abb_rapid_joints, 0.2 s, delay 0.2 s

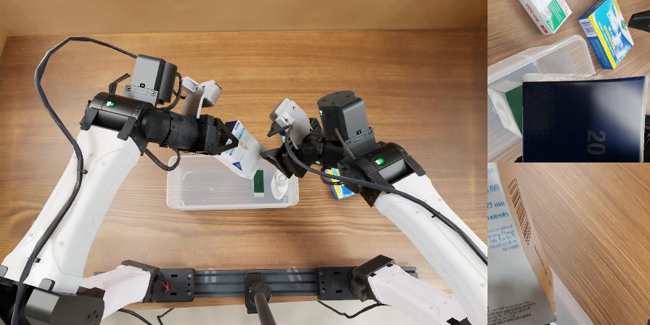R joints 26 73 57 -32 -23 -17, 285 -39 211, 38 62 -69, 80 -60 -9, 66. L joints -15 85 77 -61 41 -8, 280 62 241, 9 -71 -70, -29 -69 66, 37. Camera 61 30 788, 30 -1 -95, -1 -100 0
T_ROB_R: MoveAbsJ [25.5,73.3,57.4,-32.4,-22.9,-16.9], vmax, fine, tool0;
T_ROB_R: g_MoveTo 65.9;
T_ROB_L: MoveAbsJ [-15.4,85.1,76.5,-60.9,40.9,-8.1], vmax, fine, tool0;
T_ROB_L: g_MoveTo 36.9;

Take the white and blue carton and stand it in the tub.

T_ROB_R: MoveAbsJ [22.7,85.9,70.6,-46.3,-11.2,-11.5], vmax, fine, tool0;
T_ROB_R: g_MoveTo 64.8;
T_ROB_L: MoveAbsJ [-24.1,77.7,72.3,-61.7,15.5,-20.9], vmax, fine, tool0;
T_ROB_L: g_MoveTo 33.8;
